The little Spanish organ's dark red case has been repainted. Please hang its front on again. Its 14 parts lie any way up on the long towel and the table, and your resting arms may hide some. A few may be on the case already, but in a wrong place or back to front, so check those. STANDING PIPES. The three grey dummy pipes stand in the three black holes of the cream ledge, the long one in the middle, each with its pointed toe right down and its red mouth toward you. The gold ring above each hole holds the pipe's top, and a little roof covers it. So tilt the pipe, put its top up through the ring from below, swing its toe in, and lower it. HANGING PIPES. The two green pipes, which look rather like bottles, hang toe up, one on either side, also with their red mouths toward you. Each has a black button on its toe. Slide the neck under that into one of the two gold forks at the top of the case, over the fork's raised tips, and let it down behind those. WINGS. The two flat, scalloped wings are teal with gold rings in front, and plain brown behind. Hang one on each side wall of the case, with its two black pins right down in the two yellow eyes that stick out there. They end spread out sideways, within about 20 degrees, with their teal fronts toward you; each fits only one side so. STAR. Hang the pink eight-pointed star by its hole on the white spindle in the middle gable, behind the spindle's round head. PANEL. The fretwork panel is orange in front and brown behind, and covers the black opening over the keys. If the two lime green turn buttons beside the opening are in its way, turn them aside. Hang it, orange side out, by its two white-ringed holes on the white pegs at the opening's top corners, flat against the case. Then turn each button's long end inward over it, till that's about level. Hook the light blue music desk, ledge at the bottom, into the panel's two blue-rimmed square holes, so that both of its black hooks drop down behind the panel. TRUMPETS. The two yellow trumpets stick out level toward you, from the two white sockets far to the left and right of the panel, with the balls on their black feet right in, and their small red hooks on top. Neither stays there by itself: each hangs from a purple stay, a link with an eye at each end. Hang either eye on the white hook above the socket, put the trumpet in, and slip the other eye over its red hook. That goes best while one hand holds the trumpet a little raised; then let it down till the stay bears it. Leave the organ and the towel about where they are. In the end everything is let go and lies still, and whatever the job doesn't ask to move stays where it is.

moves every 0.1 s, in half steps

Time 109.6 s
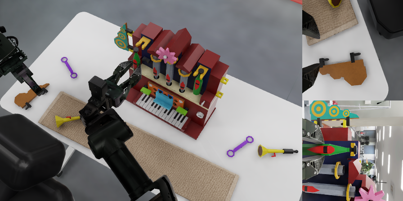C561 R483738417555504584584499445024e495740291 L385788419518598501435511575053e326686373

Re510494505 L429538536494470529500
Re510492505 L447528528496478521500e532526518
L462520518498484515500
L483510510498492508500
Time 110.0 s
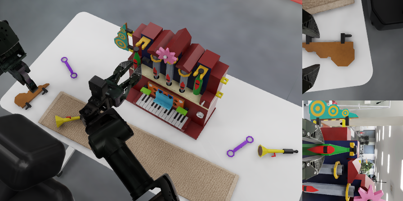C561 R483737417555503584584499445024e496739292 L372794425500600500422500563056e332691377

L499504503
L504500502
L502498503
L502498503
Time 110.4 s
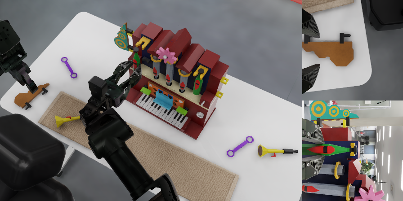C561 R483738417555504584584499445024e496739292 L372794425500600499422500562056e333691377

L502498503
L502498503
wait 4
R505498511501498502490
R509496523
R517496527
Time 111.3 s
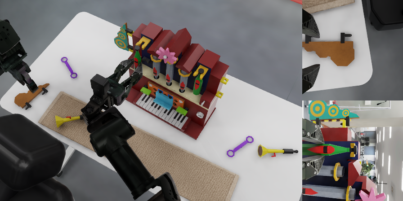C561 R483738419554504584584500446024e497738293 L372794425500600499422500562056e333691378

R516494526
R516496523
R516496523
R516496523
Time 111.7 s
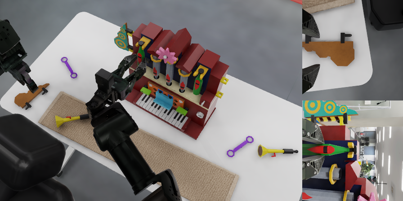C561 R486738424554504584584500446024e496737295 L372794425500600499422500562056e333691378

R516496523e512482521
R509504515e512486516
R504510507
R500512500
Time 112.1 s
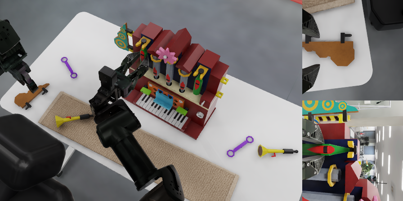C561 R489739427554504584584500446024e498735298 L372794425500600499422500562056e333691378

R499506498
hold
hold
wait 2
R498500501500500500514
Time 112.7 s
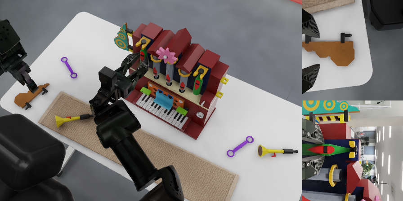C561 R489739427554504584584500446024e498735298 L372794425500600499422500562056e333691378

R498500501500500500511
R500500500500500500508
hold
hold
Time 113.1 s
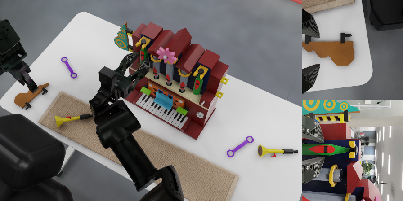C561 R488739427554504584584500446032e497735297 L372794425500600499422500562056e333692378

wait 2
R491498485 L504516500
R480498470 L509532499
R471500459 L503544493
R469502456 L498548492
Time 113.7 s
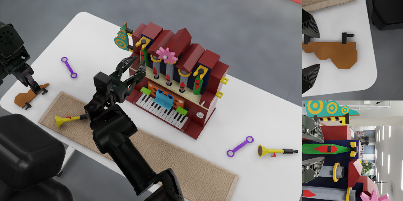C561 R485739421555503584584500445032e498737295 L374799426500600500422500562056e335694378

R479502473 L495536491
R490502492 L495524491
L495512496500500500472
L497506495500500500472
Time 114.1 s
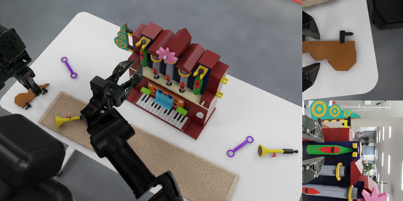C561 R483739418554504584584500446032e498737293 L374803426501600500422500562051e336695378

L496504493500500500477
L497504495498500501489
L497504495498500501489
L497504495498500501489
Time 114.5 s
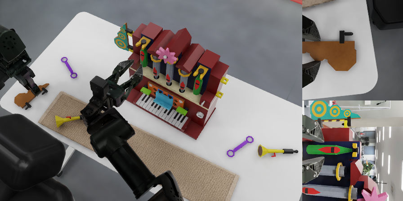C561 R483739418554504584584500446032e499737293 L374803426501600500422500562040e335695378

L497504495
L497502495
L497502495
L498502497
L498502497
L498502497
L498502497
L498502497
L498502497
L498502497
L498502497
L498502497
L498502497
R498498497500492496500 L499488498
R496498493497486490500 L501476502
R493498488494478483500 L509440506502502496490
R486496488491470477500 L516408511504502495490
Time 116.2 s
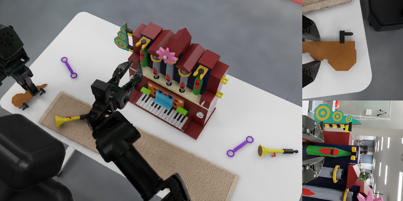C561 R482738417543502590590491457032e506735290 L373797423500600498422501563040e334693377

R486494481488462470500 L548404501505516481490
R484490477488454465500 L584414489504530467490
R487492475489452462500 L601420474503540463490
R489490474489454462500 L611422470503542458490
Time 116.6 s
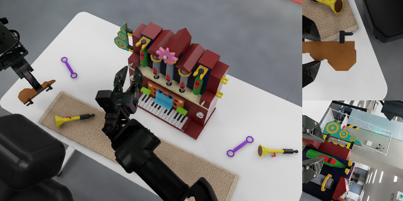C561 R478737414516503599594469485032e522726283 L386783418517598495436515575040e329687375

R487490475488454461500 L611424467505544457490
R487488475488454461500 L609426467505544457490
R490490476489454462500e551436469 L608428462503544458490
R490490476489454462500e543440471 L605430462503544458490
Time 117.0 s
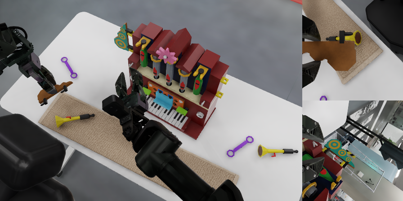C561 R473736408479514597578443525032e536711276 L411768408546587483474531592040e325684373

R493492476489456462500 L605428462503544458490
R489486478489456462500 L605428462503542458490
R488490477489454462500 L610428461503544458490
R489488478490454464500 L607430461501544460490
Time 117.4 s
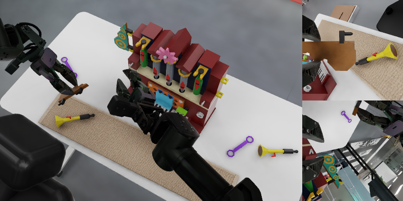C561 R469735402454532583547430553032e542699275 L432755399562571466514533593040e328686375

R495492480489456462496 L605432462501542460490
R493490481489456462500 L605432462500542458490
R493488481489454462495 L591440465501538464490
R491490482490454464500 L578448474502530468490
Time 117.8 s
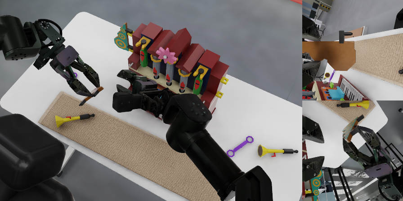C561 R466734396440553560506428569029e543689280 L451743390566553446548525584040e337691380

R491490485490454464500e489474551 L558458484502522476490
R488492484489454462500e483476560 L543470490501516483490
R486486485490454464500 L523480500502508492490
R486486485490454464500 L510488505
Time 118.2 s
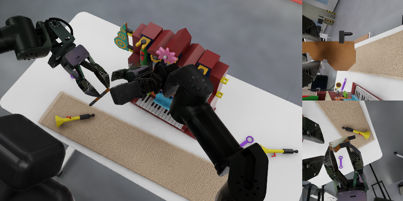C561 R464733391440571537468437571028e540684290 L458739387565547440558521579040e344694383

R490490487492460467500 L502490508
R489492490493466474500 L504488507
R493496492493476481500 L504488507
R494498494494482487500 L504488507
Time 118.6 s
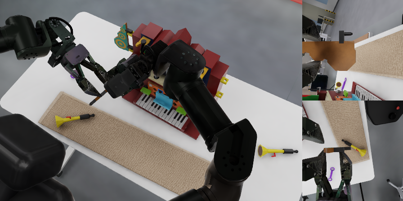C561 R462731388449584517439450562028e534678302 L458739388565547440558521579040e344694383

R498502497498490492500 L503492505
L501496502
R502504499
R502504499
R502504499
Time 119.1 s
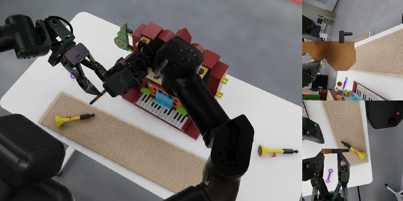C561 R462731388450585515436452560028e533678304 L458738388565547440558520579040e344694383

hold
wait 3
R486516504
R473534505496498498500
R469542503
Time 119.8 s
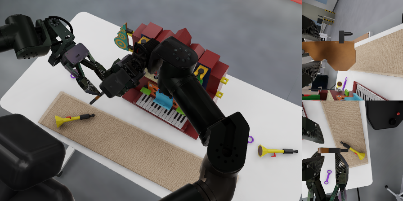C561 R459735389451586514435454560028e531679306 L458738388565547440558520579040e344694383

R475540506
R486528504
R489518502
R496506500499500503472
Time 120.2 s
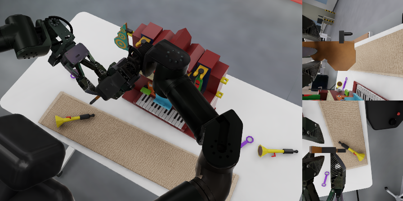C561 R456740389451586513435454560028e529681308 L458738388565547440558520579040e344694383

R498502501498500501472
R500502500500502500480
R500502500500502500490
R500500500500500500490
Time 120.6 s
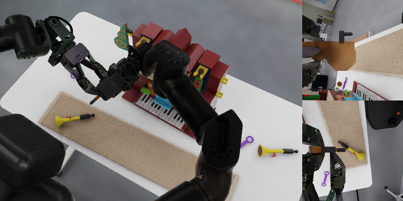C561 R456740390451586513435454561010e529681308 L458738388565547440558520579040e344694383

R500500500500500500490
R500502500
hold
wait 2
L500500500500500500514
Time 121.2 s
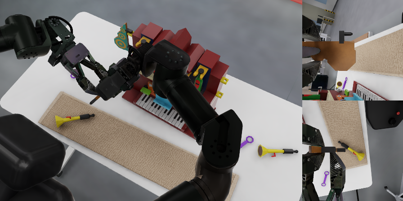C561 R456740390451586513435454561010e529681308 L458738388565547440558520579040e344694383

L500500500500500500512
L500500500500500500510
hold
hold
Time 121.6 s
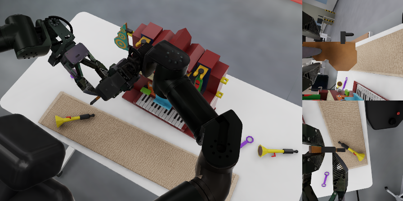C561 R456741390451586513435454561010e529681308 L458738388565547440558520579050e343694383

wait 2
L488492512
L477484521
R517494497497506499490 L454484544495486503500
R535492493496512498490 L438488556488472507500
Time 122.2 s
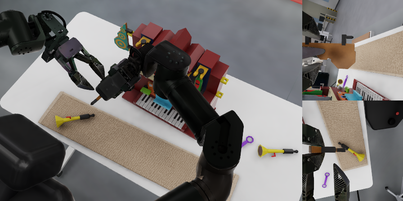C561 R458740389452587513437455563010e531681306 L452735394568546443553523582050e339692381

R561490489495518496490 L438514556483458515500
R573488481492522495490 L448534541480450517500
R599484477490530492490 L451542527477450516500
R614482473488536491490 L449544528475450517500
